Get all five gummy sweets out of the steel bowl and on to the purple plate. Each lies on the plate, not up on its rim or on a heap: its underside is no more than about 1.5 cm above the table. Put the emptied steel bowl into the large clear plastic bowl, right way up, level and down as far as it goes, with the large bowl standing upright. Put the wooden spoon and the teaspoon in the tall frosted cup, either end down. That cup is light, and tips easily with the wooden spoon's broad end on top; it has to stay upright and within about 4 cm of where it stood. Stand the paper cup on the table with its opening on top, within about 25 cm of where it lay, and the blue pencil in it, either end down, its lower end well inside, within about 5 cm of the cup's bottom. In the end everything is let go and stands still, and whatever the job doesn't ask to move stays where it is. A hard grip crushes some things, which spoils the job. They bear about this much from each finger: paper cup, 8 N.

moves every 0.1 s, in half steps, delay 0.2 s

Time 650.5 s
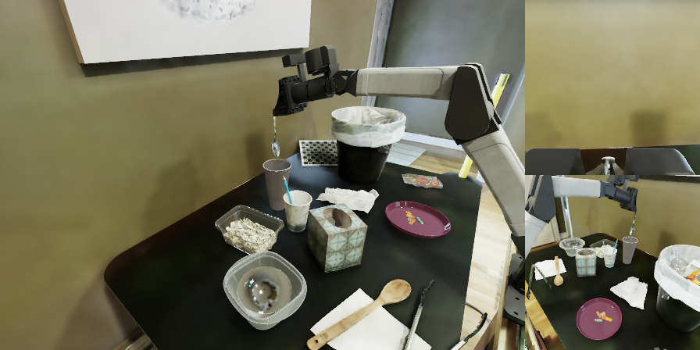C527 R509546448429526565567500574008

R499530506
R495536508498500500493
R493558509496500498493
R489576513
R486576517500500500493
R482576520502500502493
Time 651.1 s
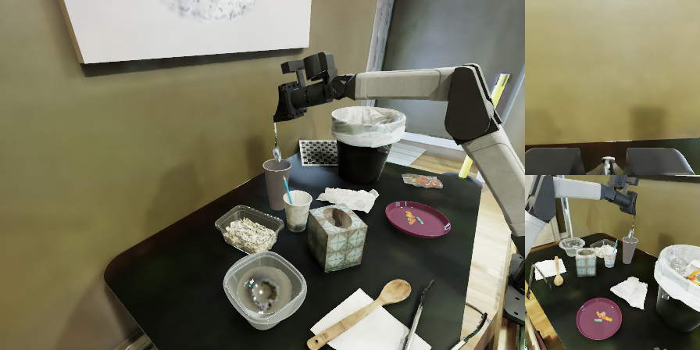C527 R509554447430531564567501574008

R482580522502500502493
R482578522502500502493
R482578522502502502493
R482576522502502502493
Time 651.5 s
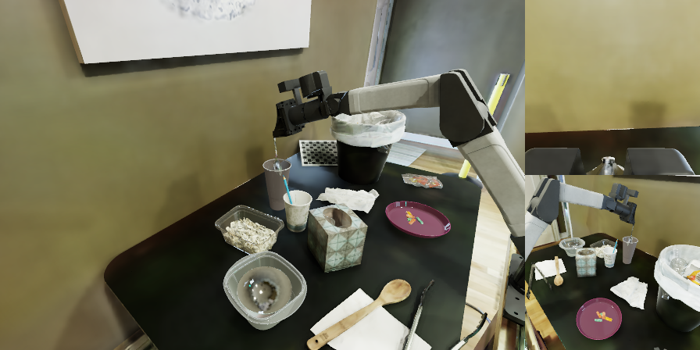C527 R508567448431535563568501574008

R484572520
R484566516502500502493
R486546515
R486534515
